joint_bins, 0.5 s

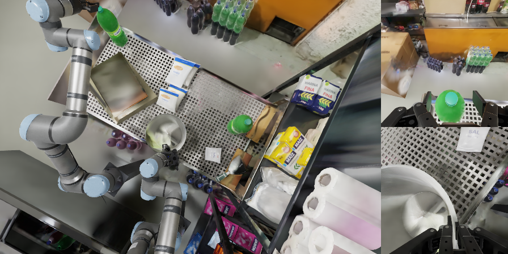R joints 117 -92 127 -139 -101 71, 382 31 149, 30 -7 -95, -70 -70 -16, 7. L joints 119 -48 43 -129 -102 12, 772 770 409, 69 15 -71, 21 -98 0, 74. Camera 493 -39 1333, 6 5 -100, 58 -81 -1

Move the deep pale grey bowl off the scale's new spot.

128 129 129 126 128 128 94 128 128 128 128 128 128 216
